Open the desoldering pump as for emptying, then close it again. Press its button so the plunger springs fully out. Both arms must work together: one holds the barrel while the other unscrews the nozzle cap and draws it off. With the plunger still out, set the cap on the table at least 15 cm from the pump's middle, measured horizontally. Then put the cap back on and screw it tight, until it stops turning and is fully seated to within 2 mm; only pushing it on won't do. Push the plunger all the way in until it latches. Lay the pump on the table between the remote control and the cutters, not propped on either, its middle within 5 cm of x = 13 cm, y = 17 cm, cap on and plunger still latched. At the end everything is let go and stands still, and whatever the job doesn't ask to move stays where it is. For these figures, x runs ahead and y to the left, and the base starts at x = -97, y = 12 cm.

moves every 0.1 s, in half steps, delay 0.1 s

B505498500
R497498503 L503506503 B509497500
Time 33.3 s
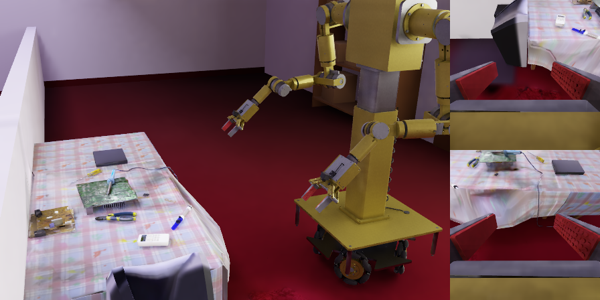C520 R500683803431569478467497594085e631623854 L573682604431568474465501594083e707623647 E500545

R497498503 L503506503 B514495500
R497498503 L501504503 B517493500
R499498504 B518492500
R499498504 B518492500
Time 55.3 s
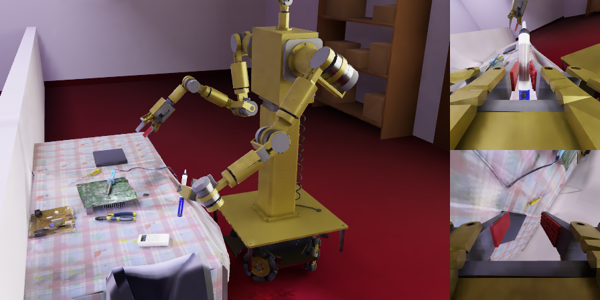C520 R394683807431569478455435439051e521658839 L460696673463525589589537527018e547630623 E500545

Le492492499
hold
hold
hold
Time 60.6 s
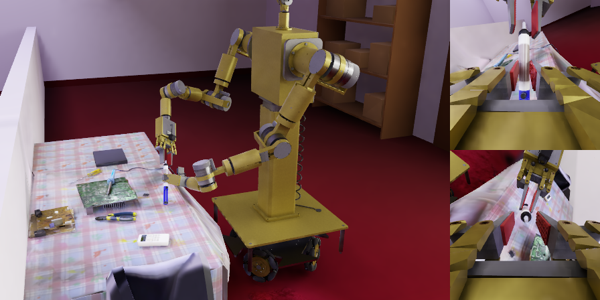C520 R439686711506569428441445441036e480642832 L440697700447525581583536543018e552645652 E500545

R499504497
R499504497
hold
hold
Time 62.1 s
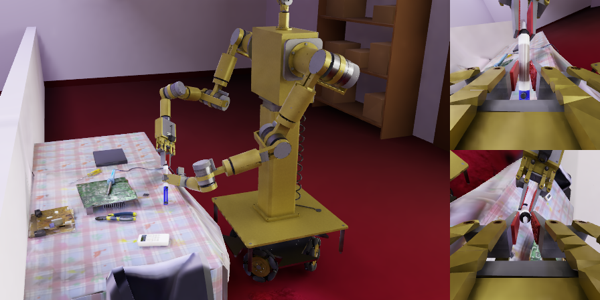C520 R438687710506570429441445441019e478641832 L440697700447525581583536543018e552645652 E500545

R500500500498468533490
R500500500495434566490
R499500502494426574490
R498502506494428574490
R499502504494428574490
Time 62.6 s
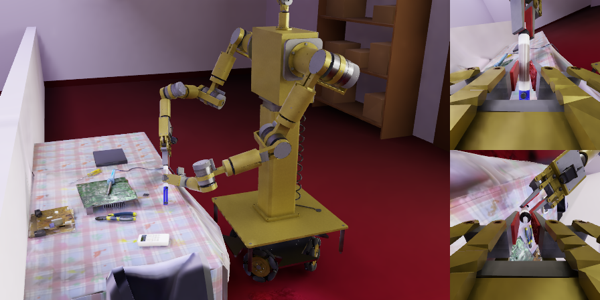C520 R439687710506570429503428430019e472637837 L440697700447526581583537543018e552645652 E500545

R499502504494428574490
R499500504494428574490
R499500504494428574490
R499500502494428574490
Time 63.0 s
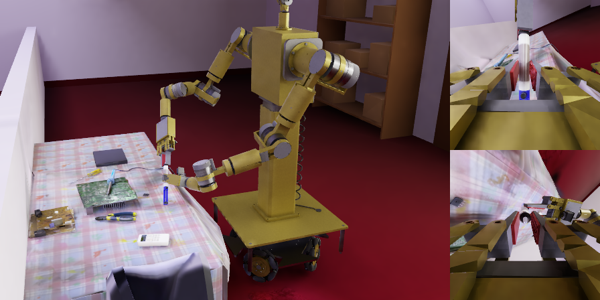C520 R439687710507569428575449458019e466632841 L440697700447526581583537543018e552645652 E500545

R499500502494428574490
R497502503494428574490e497498503
R497502503494428574490e504506499
R501494504496462539490
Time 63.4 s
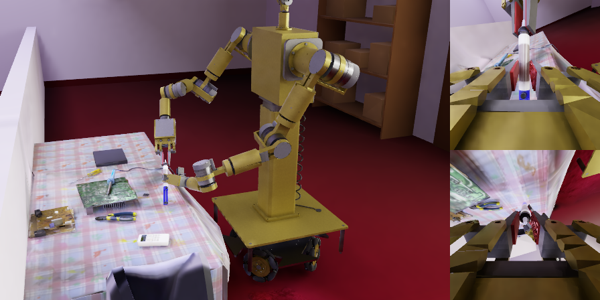C520 R438686711507569428599502512019e462629844 L440697699447525581583536543018e552645652 E500545

R500490511499494508490
R496486516
R497484520e512514509
R498486516e514518503
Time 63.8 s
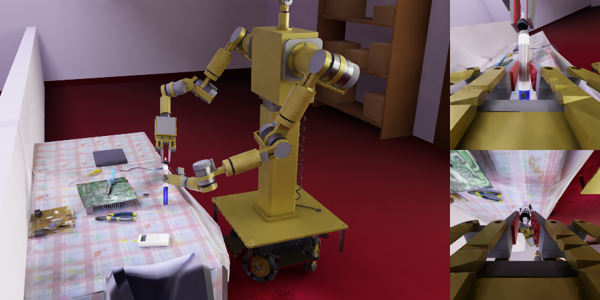C520 R438684713507569428597513521019e462629845 L440697699447526581583536543018e552645652 E500545

R500492504
hold
hold
hold
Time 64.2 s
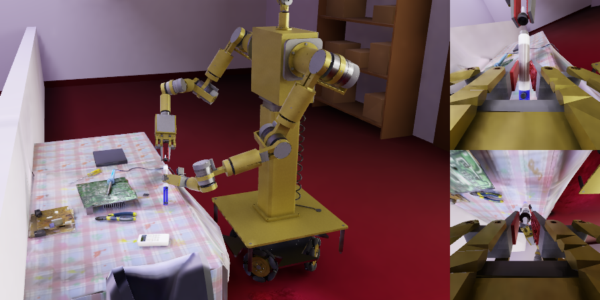C520 R438682714507569428597513521019e464630846 L440697699447526581583536543018e552645652 E500545

R497510509508500501490
R494518517515500501490
R491520518515500501490
R493520519515500501490e501500481
R494518517513500500490e506504479
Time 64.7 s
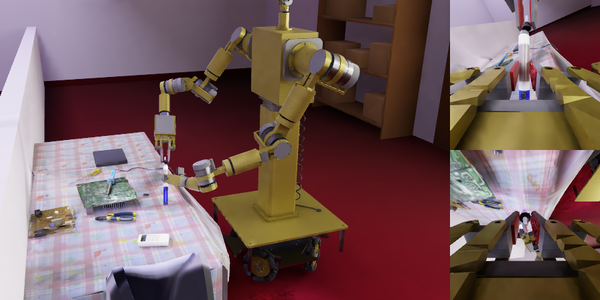C520 R437686718506576435597511523019e462629844 L440697699447526581583536543018e552645652 E500545

R495516513513500500490
R494520517515500501490
R491518518514500503490
R491520518515500501490
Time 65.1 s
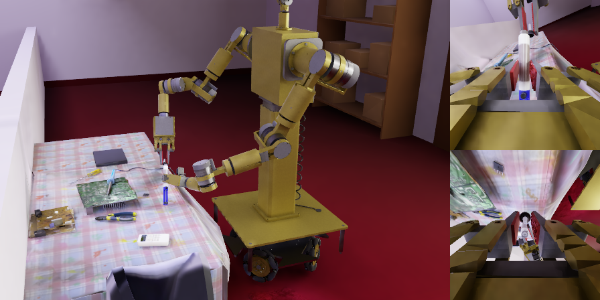C520 R436690722506582443597510524019e462628840 L440697700447526581583536543018e552645652 E500545

R494518517515500501490e505502474
R494516517515500501490e510506472
R496518516515500501490
R494520517515500501490
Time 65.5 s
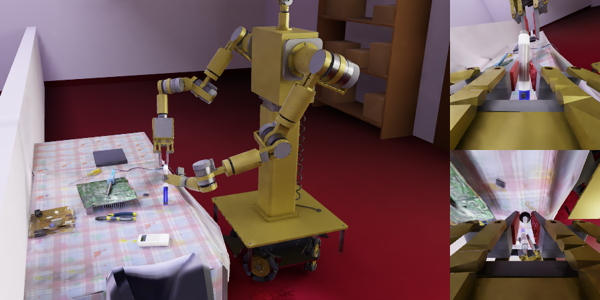C520 R434694726505588453597508525019e462627835 L440697700447526581583536543018e552645652 E500545

R492520516515500501490
R492518516512500502490
R494518517512500502490e509502476
R495520519515500501490e512502468
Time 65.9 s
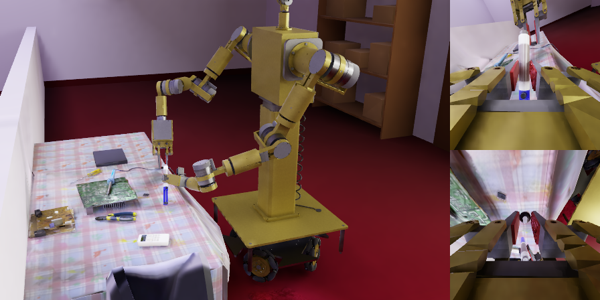C520 R432698730504593462596507525019e462624831 L440697700447526581583536543018e552645652 E500545

R496518516515500499490
R494518517515500501490
R492516516514500503490
R494520517515500501490
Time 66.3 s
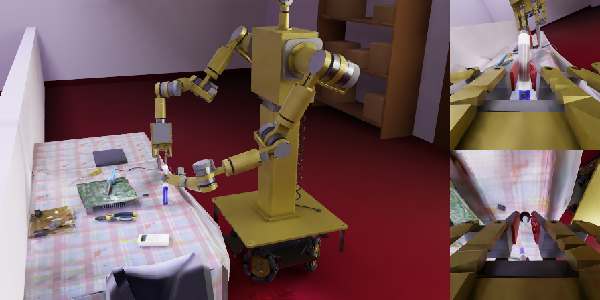C520 R431702735503596473596504526019e463623825 L440697700447526581583536543018e552645652 E500545

R494520517515500501490
R493518519515500501490e509494469
R493518519515500501490e510494466
R497518514513500500490
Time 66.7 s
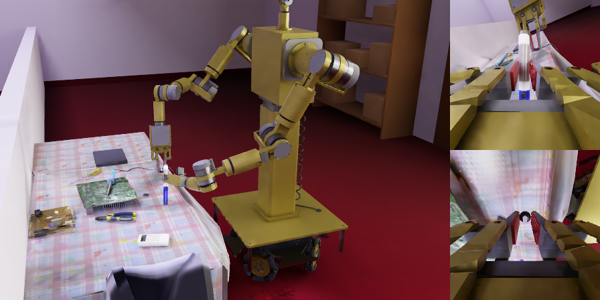C520 R429707739502599484596502526019e463621820 L440697700447526581583536543018e552645652 E500545

R495518513510500502490
R495522515510500502490
R495524515510500502490
R495522513508500501490
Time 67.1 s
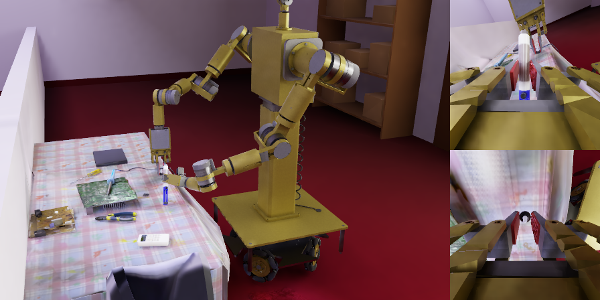C520 R429711743501600493597501526019e464619815 L440697700447526581583536543018e552645652 E500545

R495522515508500501490
R495518513506500500490
R496518511
R496520511502500501490
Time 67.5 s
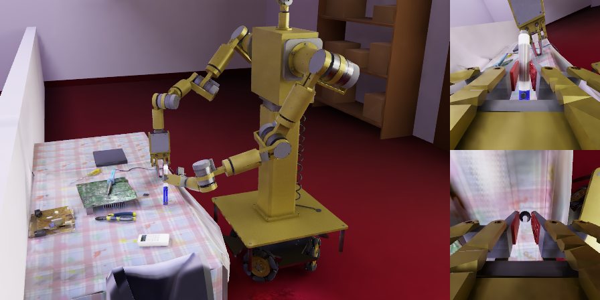C520 R427715745501600497596500526019e465618812 L440697700447526581583536543018e552645652 E500545

R497522509e510506491
R497520508e510504491
R500516506503500499490
R497514508
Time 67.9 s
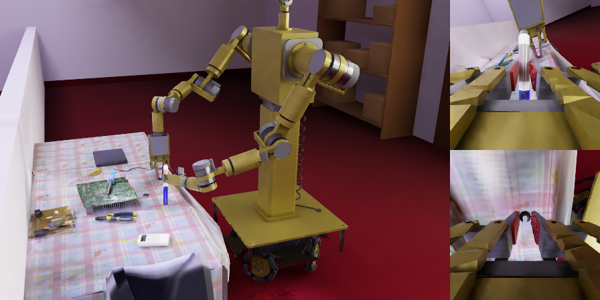C520 R427719748501600499596500526019e466619812 L440697700447526581583536543018e552645652 E500545

R499514504
R498514506
R498512506
R499510504
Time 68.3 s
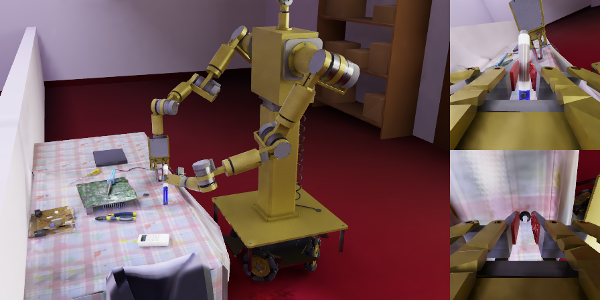C520 R426722748501600499596499527019e466618811 L440697700447526581583536543018e552645652 E500545

R499508504
R498508506
R499508504
R499508504502500501490
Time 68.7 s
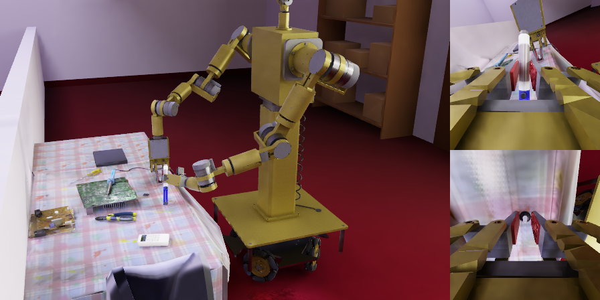C520 R426723749501600499596499527019e467619811 L440697700447526581583536543018e552645652 E500545

R499504502
R500504500
R500506500
R500506500
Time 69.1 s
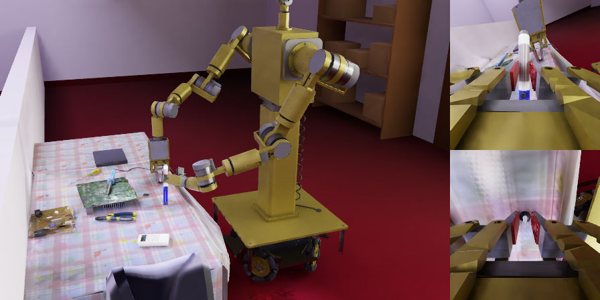C520 R426725750501600500596499526019e467619810 L440697700447526581583536543018e552645652 E500545

R500506500
R500506500
R500504500
R502504501
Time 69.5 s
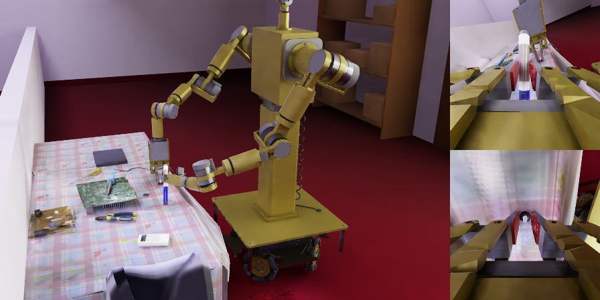C520 R426726750501600500596499526019e467619810 L440697700447526581583536543018e552645652 E500545

R500506500
R499506502
R500506500
R500506500
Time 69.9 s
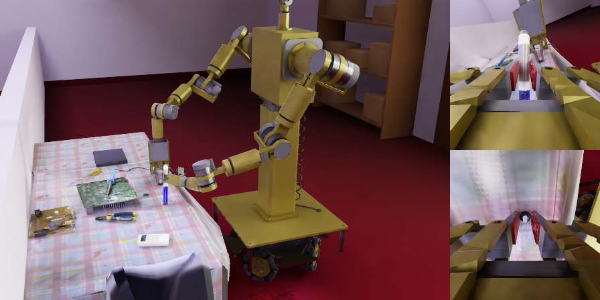C520 R426726750501600500596499526019e467619809 L440697700447526581583536543018e552645652 E500545

R500504500
R500504500500500500528
R500502500500500500528
R500502500500500500525
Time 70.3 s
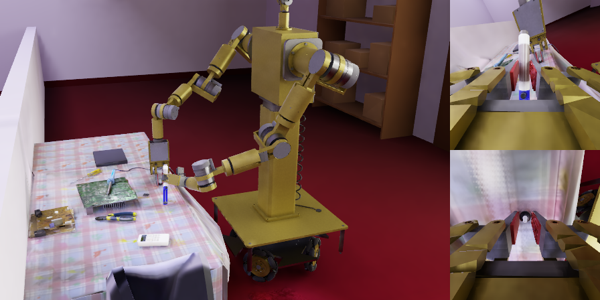C520 R426727750500600500596500526029e468618809 L439697700447526581583536543018e552645652 E500545

R500500500500500500508
hold
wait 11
R500502500500500500494
R500502500500500500494
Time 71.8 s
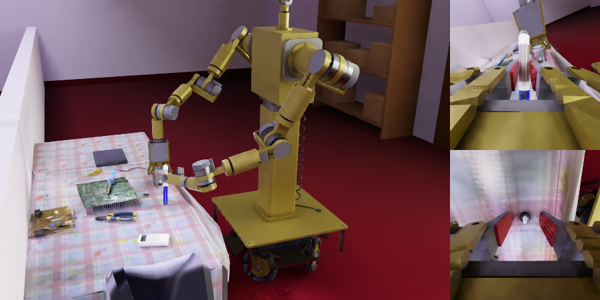C520 R426727750500600500596500526045e468618809 L439697700447526581583536543018e552645652 E500545

R500500500500500500488
R500500500500500500488
R500502500500500500488
R500500500500500500488
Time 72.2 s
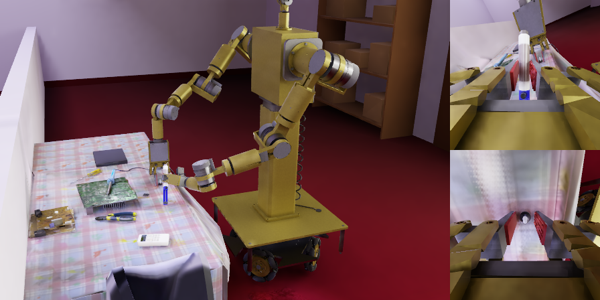C520 R426727750500600500596500526027e468618809 L439697700447526581583536543018e552645652 E500545

R500500500500500500488
R500502500500500500488
R500500500500500500490
R500500500500500500494
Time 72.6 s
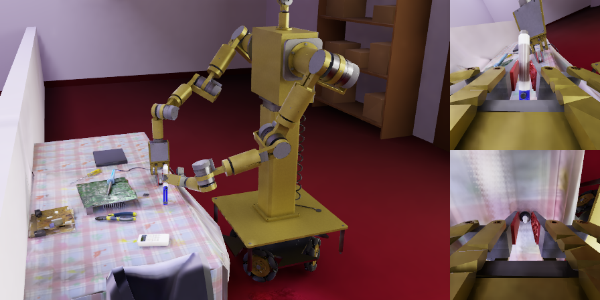C520 R426727750501600500596499527019e468618809 L439697700447526581583536543018e552645652 E500545

R500500500500500500494
R501490496498500499494
R503478492496500499504
R502474494494500500500
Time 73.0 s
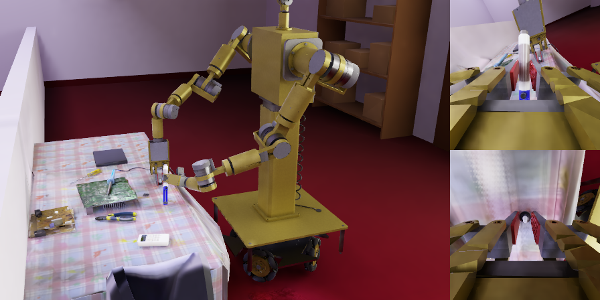C520 R426725749500600499596500527019e467619810 L439697700447526581583536543018e552645652 E500545

R503474492494500500500
R502476494494500500500
R503474492
R503476491492500499500
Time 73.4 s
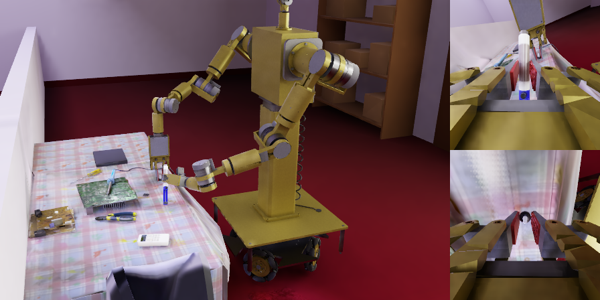C520 R426720747500600495596501527019e466621815 L439697700447526581583536543018e552645652 E500545

R505476485490500498500
R505478487490502498500
R505478485487500500500
R505478487489500500500
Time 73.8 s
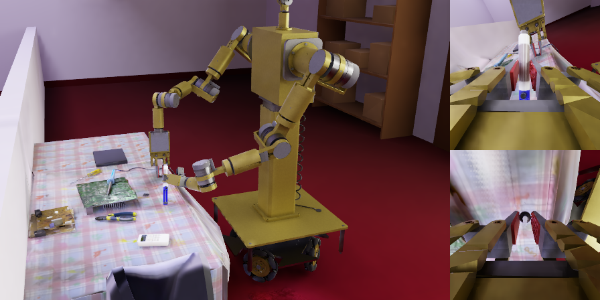C520 R427714744501599487596502526019e465623820 L439697700447526581583536543018e552645652 E500545

R505478487490500498500
R503488491494500498500
R505488493494500500500
R505480485489500500500
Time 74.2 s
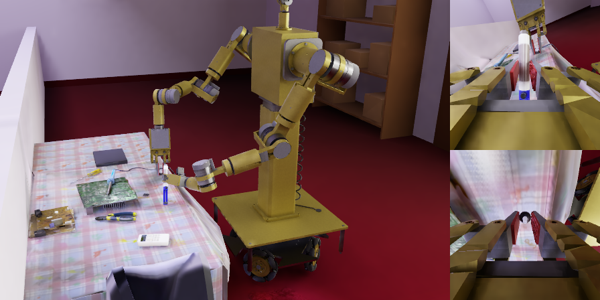C520 R428710741502598481596503526019e465625824 L439697700447526581583536543018e552645652 E500545

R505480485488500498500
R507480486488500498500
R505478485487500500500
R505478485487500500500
